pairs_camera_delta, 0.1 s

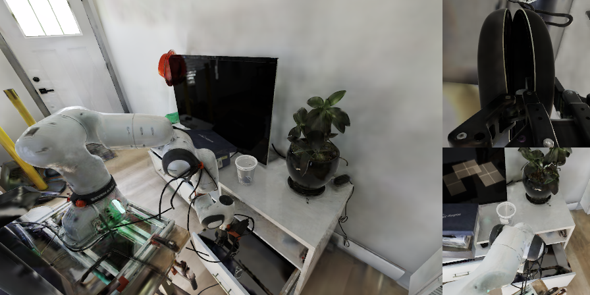R 12 541 1019, -2 86 50, -60 39 -70, 22. Camera 1227, -8 -84 -53

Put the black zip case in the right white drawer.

rotation rx=+0.0 ry=+0.1 rz=+0.1 grip=+29
